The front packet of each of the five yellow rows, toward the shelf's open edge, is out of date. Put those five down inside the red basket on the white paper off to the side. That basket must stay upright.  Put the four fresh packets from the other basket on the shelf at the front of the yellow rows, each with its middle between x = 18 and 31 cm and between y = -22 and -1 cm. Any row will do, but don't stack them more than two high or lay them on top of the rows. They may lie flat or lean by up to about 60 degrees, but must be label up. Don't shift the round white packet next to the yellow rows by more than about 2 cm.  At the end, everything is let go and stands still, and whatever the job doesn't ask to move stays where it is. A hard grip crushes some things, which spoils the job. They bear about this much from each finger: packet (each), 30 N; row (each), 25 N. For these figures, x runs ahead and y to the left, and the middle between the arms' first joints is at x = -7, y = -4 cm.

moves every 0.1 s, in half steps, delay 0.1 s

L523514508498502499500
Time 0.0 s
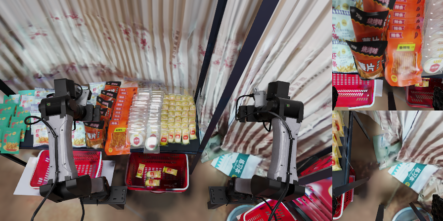C556 R594668359498588547600501502094 L418669356500589545600499501094

L543528517494506498500
L564542522492508497500
L567546525494504498500
L560544527496498501500
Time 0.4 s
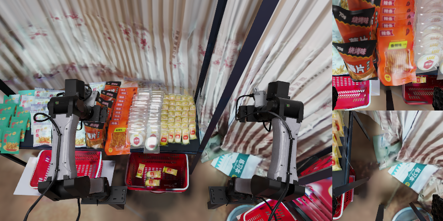C556 R594668359498588547600501502094 L428674358505591541600498493094

L559544527496496501500
L559544527497494501500
L560546523497494501500
L563546520499494502494
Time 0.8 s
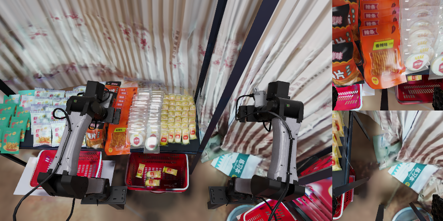C556 R594668359498588547600501502094 L440682360506593537599498489094

L564546518501494503494
L562544517501494503500
L562544515503494503491
L564544516504492501491
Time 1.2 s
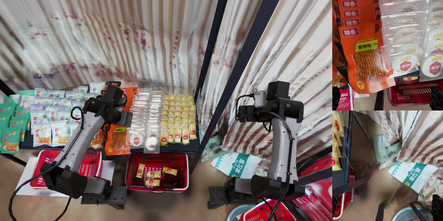C556 R594668359498588547600501502094 L451689361506593536599500485085

L564546511506492502495
L564546510506492502490
L565546508508492503490
L565544508508492503495
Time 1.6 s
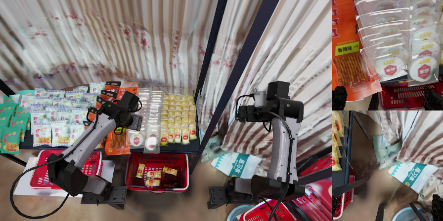C556 R594668359498588547600501502094 L463697361505593536599501483072

L566546504510492501491
L564546503510490501491
L563546501511490499495
L563546501513490498491
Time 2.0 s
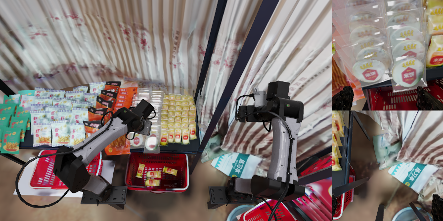C556 R594668359498588547600501502094 L475704359505592538598502481064

L565548497515490499491
L563546496515490499495
L565548497516490497492
L562548498516488495492
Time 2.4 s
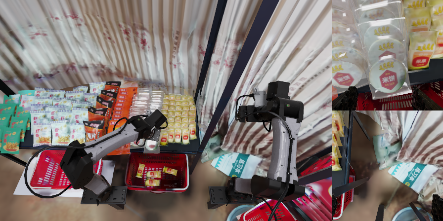C556 R594668359498588547600501502094 L487712356506591542598503480052

L558546499516488495500
L539532503514488496500
L529528508512488496500
L523526508512490496500
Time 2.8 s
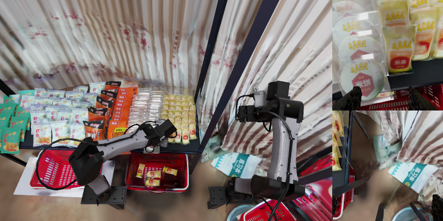C556 R594668359498588547600501502094 L495718354507588546598502481048

L521532505511492498500
L520532503509492499500
L514526509509494499500
L506522515506492500500
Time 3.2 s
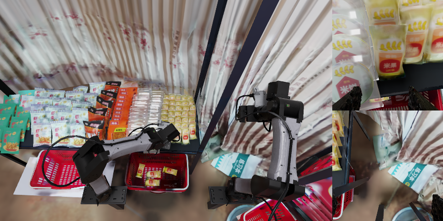C556 R594668359498588547600501502094 L499722354509587549598500482048

L499522516506494500500
L499522516504494501500
L497522514504494501500
L497522516503494503500
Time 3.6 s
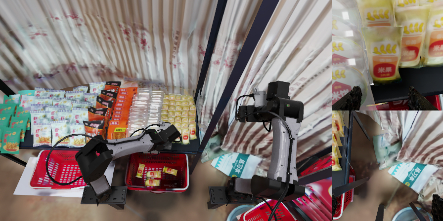C556 R594668359498589547600501502094 L500725355509586550598499483048

L494518513503494503500
L490516511503494503500
L489510509503494503500
L489510509502494505500
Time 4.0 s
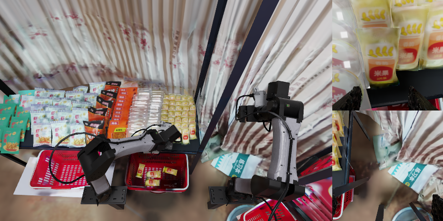C556 R594668359498588547600501502094 L501726355510586550598499483048

L487508508502494505500
L487508508502494505500
L489506509503496503500
L492506506
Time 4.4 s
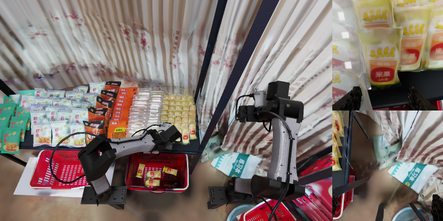C556 R594668359498589547600501502094 L500727356508586551599500484048

L494504504
hold
hold
hold
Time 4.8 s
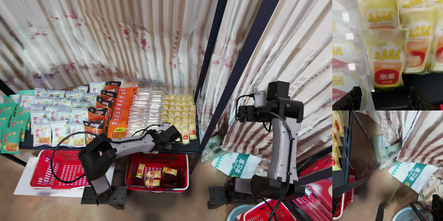C556 R594668359498589547600501502094 L500727356507585552599501485048

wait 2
L501516509
L503528516
L503530516
L506528515
L510518514
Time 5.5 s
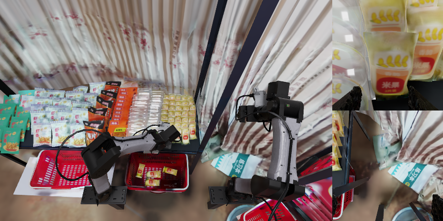C556 R594668359498589547600501502094 L499732359505586552599502487048

L512516515
L510512508
L509512505498506499500
L507514505497506501500
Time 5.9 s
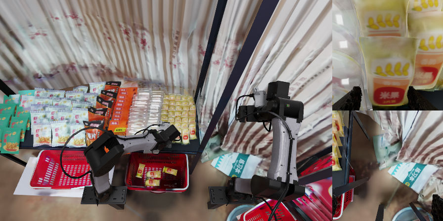C556 R594668359498589547600501502094 L500734361506585553599500488048

L506518506497506501500
L506520506497506501500
L507514505498506499500
L508510503498506499495
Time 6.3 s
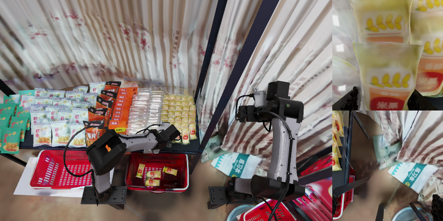C556 R594668359498589547600501502094 L500736362506585553599501488048

L506508500498506499495
L508508501498506499494
L509508499496508499494
L511508499496508499494
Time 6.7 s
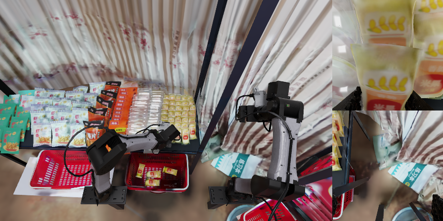C556 R594668359498589547600501502094 L499736362504585553599502488040

L513508498497508497494
L513508498497508497494
L515508499497508497494
L516506497497508497494
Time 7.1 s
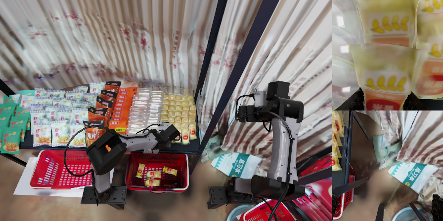C556 R594668359498589547600501502094 L499736362504585553599503489037

L516506497497508497495
L516506497495508496507
L516508497495508496500
L516506497497508497500
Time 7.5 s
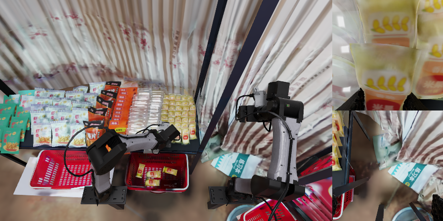C556 R594668359498589547600501502094 L499736362504585553599503489037

L516506497497508497500
L516506497495508496500
L516506497495508496500
L516506497497508497500
L516506497497508497500
L516506497495508496500
L515492488495508496500
L516478478497508497500
L515454463497508497500
L512432447497508497500
L508416439497506497500
L503410444497504497500
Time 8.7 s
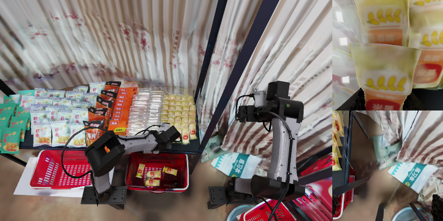C556 R594668359498589547600501502094 L500732357505585552599502486037

L485420457494498498500
L468432464489494501500
L441444469482488502500
L423452471478484503500
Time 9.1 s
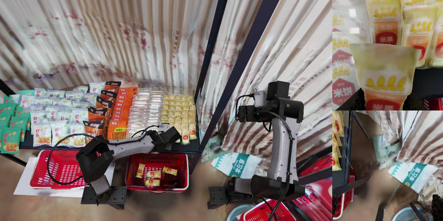C556 R594668359498589547600501502094 L497724353504586551599502489037

L438460478478488501500
L432468476477486500500
L429476471473484499500
L425476472471482498500
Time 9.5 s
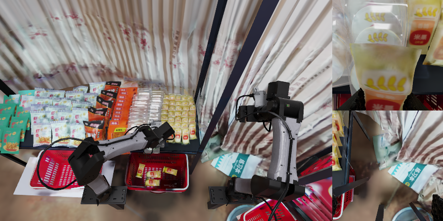C556 R594668359498589547600501502094 L486721353497590544600503499037

L417478471469478498500
L413484464467476497500
L422486462469478498500
L420486457470476496500
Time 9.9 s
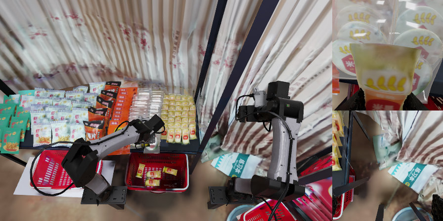C556 R594668359498589547600501502094 L472720354491594534599504514037

L417490452468474495500
L426492451470476496500
L423494446468474495500
L423494442468472495500
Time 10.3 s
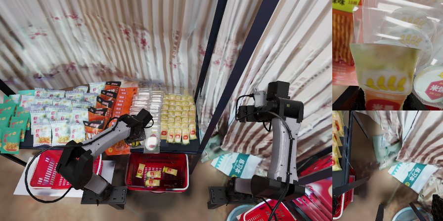C556 R594668359498589547600501502094 L460720353488596524596505529037

L435494444470476494500
L434492439471474492500
L433490437471470492500
L444490441473476493500
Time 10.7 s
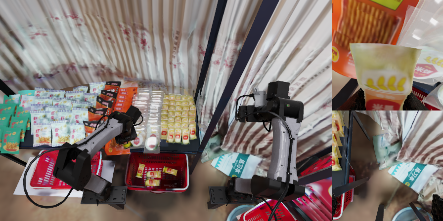C556 R594668359498589547600501502094 L447720351486598512589507545037

L443490438473472493500
L441490433472470490500
L454490437475474492500
L451488432476472490500
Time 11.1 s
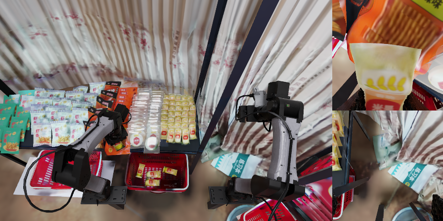C556 R594668359498589547600501502094 L435721347485599502579511560037

L451490428474468489500
L438492423472460488500
L436494421472456488500
L445498420471458486500
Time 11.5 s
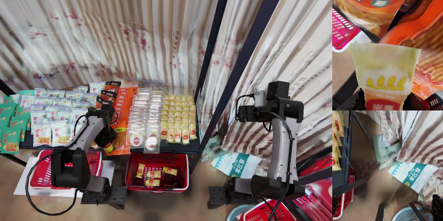C556 R594668359498589547600501502094 L423721342487599493564514575037

L450500419472458484500
L453508422472458482500
L458518424474458478500
L463532430472460476500
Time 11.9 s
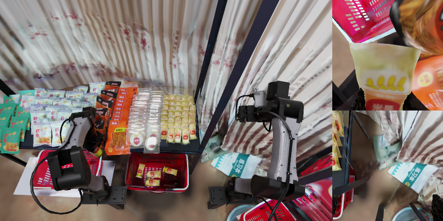C556 R594668359498589547600501502094 L410723334493598483541519589037

L465540437476464473500
L485528457483478475500
L485532469491480476500
L481538476497478478500
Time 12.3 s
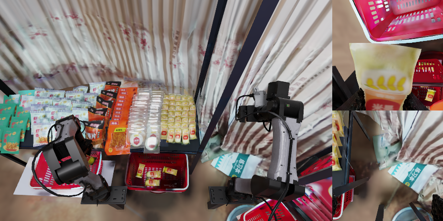C556 R594668359498589547600501502094 L401730327503596472524526593037

L483538477499478478500
L480546478500478477500
L480548485504480476500
L477552486506478477500
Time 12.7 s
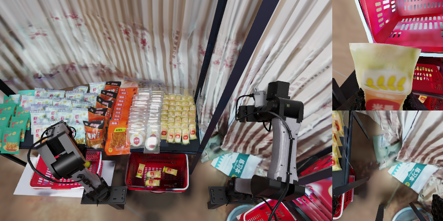C556 R594668359498589547600501502094 L394738322513595472510527596037

L478558490510480478500
L478562497512484479500
L480566502514486479500
L481570506515490482500
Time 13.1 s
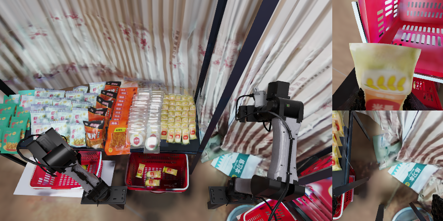C556 R594668359498589547600501502094 L387749318523594475499526597037

L478570514519492483500
L477568517520492486500
L476570521521494488500
L471570528522496491500
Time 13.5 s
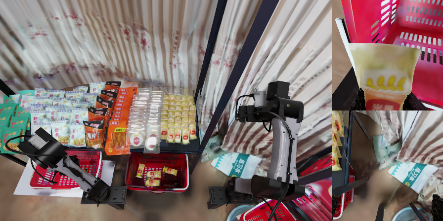C556 R594668359498589547600501502094 L383763317529594480493523597037

L472568531522498491500
L476572532522500493500
L479574531522502493500
L483572530519504494500
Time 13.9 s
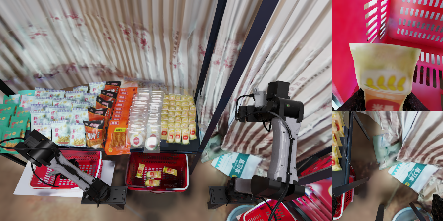C556 R594668359498589547600501502094 L378776318530594485491518598037

L486576529519504494500
L488576528516506495500
L491576526516506495500
L497578528514508496500
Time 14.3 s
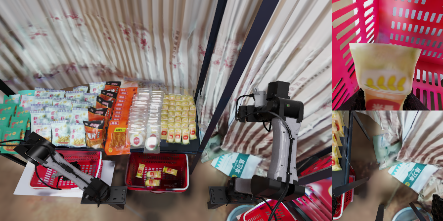C556 R594668359498589547600501502094 L376790319529595488493515599037

L501580528511512498500
L505570529509512499500
L512564525509512499500
L515556524507512498500
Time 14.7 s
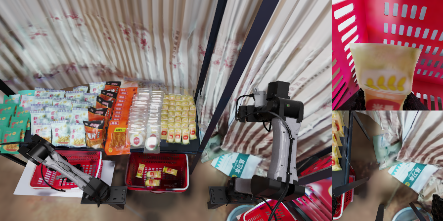C556 R594668359498589547600501502094 L375803320527596489495513599037

L516550520507510498500
L518542517506508496500
L518534515506508494500
L516528514505506493500
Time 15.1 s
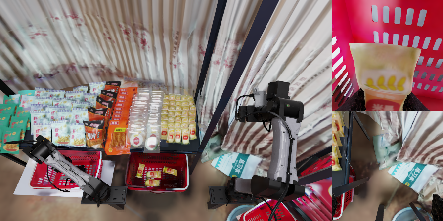C556 R594668359498589547600501502094 L377810321526596489496512599037

L517522512505506493500
L519516511505506493500
L520516509503506491500
L520516509503506491500
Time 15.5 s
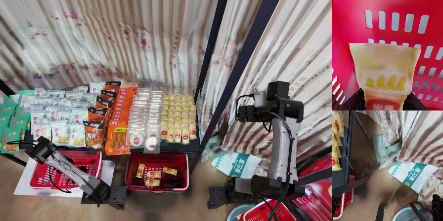C556 R594668359498589547600501502094 L377814321524596490496511599037

L523516508503506491500
L523510508503506491516
L522504510503506491516
L520502509503506491510
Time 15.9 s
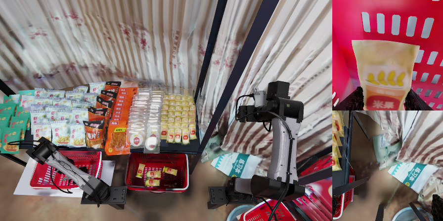C556 R594668359498589547600501502094 L377816321524597490496511599051

L520500509503506491500
L521500507502506488500
L523498508502506488500
L521498505502504488500
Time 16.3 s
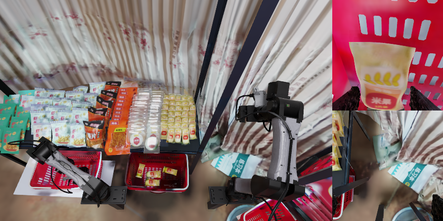C556 R594668359498589547600501502094 L376817322523597490497511599051

L523494502499504489500
L522494497499502489500
L518496498499500491500
L511498498
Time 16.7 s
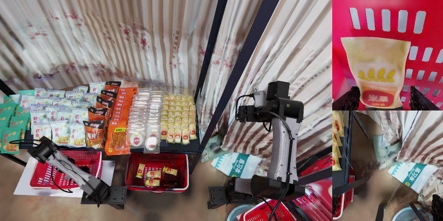C556 R594668359498589547600501502094 L379816322527596490500511599051

L504498499
hold
hold
hold
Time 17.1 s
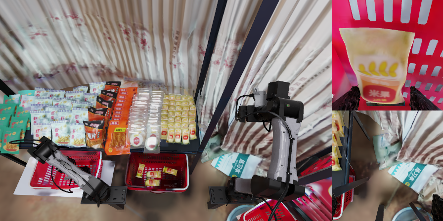C556 R594668359498589547600501502094 L380816322529595490500511599051

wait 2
L490474503
L481448506
L473406510504496499500
L461368516511494499500
L465348515513490498500
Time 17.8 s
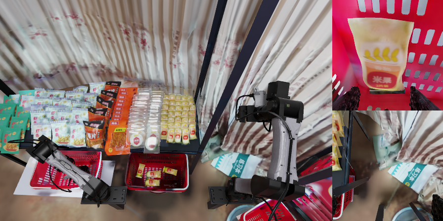C556 R594668359498589547600501502094 L378807323530595490499510599051

L479346505511490491500
L506350496505492487500
L527352490501496485500
L541352485494500487500
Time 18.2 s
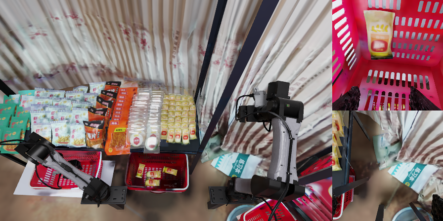C556 R594668359498589547600501502094 L374785325532595497495505600051

L546352482491504490500
L551354482488506492500
L558356480485510495500
L565360478482512496500
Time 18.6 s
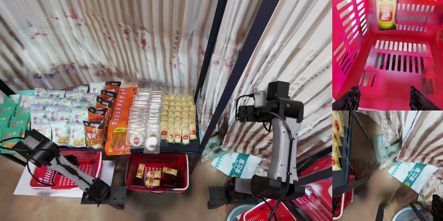C556 R594668359498589547600501502094 L379764325534594494499507600051

L568362475481512500500
L573366479482516502500
L576370482484520505500
L582378495489528507500
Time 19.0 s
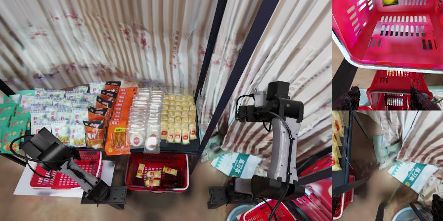C556 R594668359498589547600501502094 L388743326532594488509509599051

L587386505493534508500
L585398517501538511500
L579406527506540513500
L569422534513536513496
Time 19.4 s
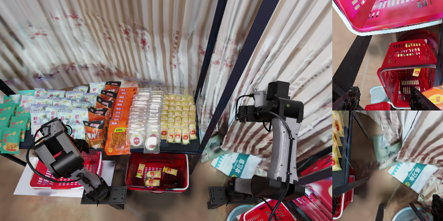C556 R594668359498589547600501502094 L403728331526595482533509594051

L561434538515534512500
L545450528513524511500
L548456533516524508500
L552456539521526507500
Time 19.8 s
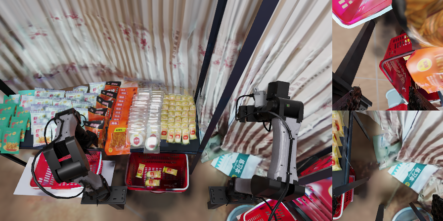C556 R594668359498589547600501502094 L413721336519597482551506586048

L546460537521522505500
L553462542524524504500
L559466544525526502500
L551470541523522502500
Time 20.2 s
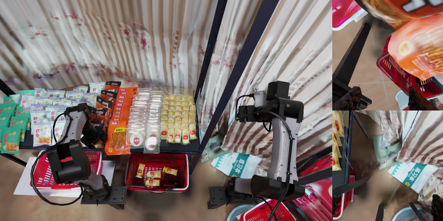C556 R594668359498589547600501502094 L422718341515598485566501576048

L560472546523524500495
L565476550526526498495
L559480550526522498500
L566484553527524497500
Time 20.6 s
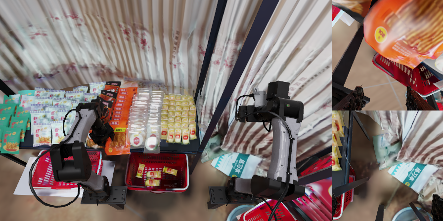C556 R594668359498589547600501502094 L434716344514598486578498562044

L570488560528524497500
L569490564529524495500
L577496565530526493500
L579498565530526493500
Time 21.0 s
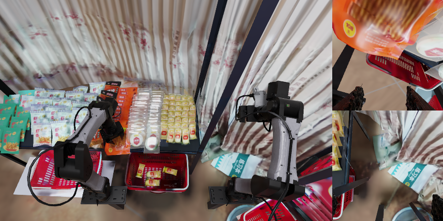C556 R594668359498589547600501502094 L444715347513598489587494548044

L580496564530524491500
L588496564533526490500
L592496564533526490500
L594496564533526490500
